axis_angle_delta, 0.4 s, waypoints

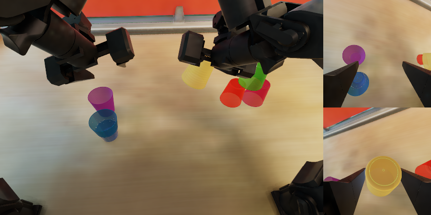R 316 -134 195, 71 21 -67, -2 -95 -31, 57. L 284 115 203, 51 -24 -83, 7 -95 31, 85. Camera -55 -1 465, 63 -3 -77, -5 -100 0

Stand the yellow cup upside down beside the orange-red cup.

right position: 1.0 -3.1 -6.1; rotation: -0.97 -0.22 0.14 12.2; gripper: 5.1
left position: 0.3 4.2 -6.2; rotation: 0.95 -0.10 -0.28 12.3; gripper: 8.6
